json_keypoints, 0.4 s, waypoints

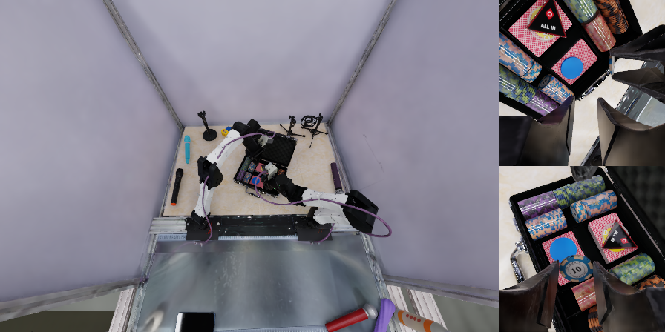R 233 -50 119, 72 59 -36, 65 -76 6, 38. L 306 -3 178, -16 -46 -87, -82 -42 38, 27. Camera -167 5 978, 49 3 -87, -1 -100 -4
{"right": {"points": [146.8, -121.1, 162.1, 214.3, -28.0, 117.0, 252.2, -72.1, 120.4]}, "left": {"points": [325.3, 52.4, 282.5, 286.3, -13.1, 186.9, 325.3, 6.9, 168.9]}}

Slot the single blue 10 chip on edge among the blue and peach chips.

{"right": {"points": [151.4, -89.0, 167.2, 233.8, -0.7, 144.9, 263.4, -43.5, 145.8]}, "left": {"points": [313.4, 60.9, 288.7, 272.8, -7.6, 196.0, 308.0, 15.3, 175.4]}}
